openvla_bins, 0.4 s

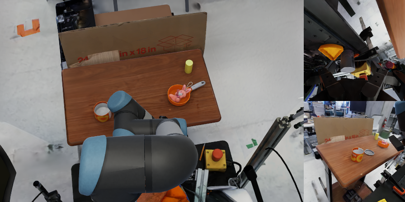R 63 160 1394, 59 56 59, 45 -83 34, 78. Camera 1364, 0 -48 -88

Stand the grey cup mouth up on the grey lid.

139 138 114 108 127 105 233
